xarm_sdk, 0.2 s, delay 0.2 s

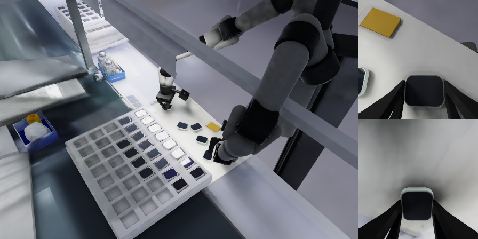R 498 -65 2, 1 0 -100, 0 100 0, 36. L 186 108 2, -3 -71 -70, -100 5 0, 47. Camera 170 806 846, 20 -67 -71, -96 -29 0
right.set_servo_cartesian([498.4, -65.3, 1.5, -179.7, 0.7, -180.0])
right.set_gripper_position(343)
left.set_servo_cartesian([185.8, 107.8, 2.3, -179.8, -45.3, -93.0])
left.set_gripper_position(447)

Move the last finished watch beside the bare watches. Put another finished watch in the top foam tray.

right.set_servo_cartesian([497.6, -63.6, 7.5, -179.8, 0.6, -179.9])
right.set_gripper_position(280)
left.set_servo_cartesian([185.3, 108.1, 7.7, -180.3, -45.5, -92.6])
left.set_gripper_position(388)
